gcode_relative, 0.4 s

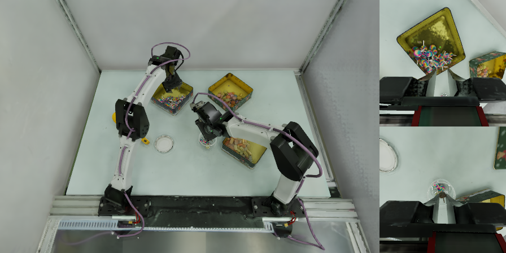R 297 -34 76, 46 24 -86, 54 -84 5, 19. L 524 125 123, 47 5 -88, 44 -88 19, 31. Camera -179 13 951, 51 3 -86, 2 -100 -3

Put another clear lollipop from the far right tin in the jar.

T1 G91 G1 X-0.6 Y0.0 Z-9.6 A-1.0 B1.0 C-0.1 S0.0
T2 G91 G1 X2.1 Y-5.4 Z-12.1 A-0.3 B0.1 C-0.2 S31.4
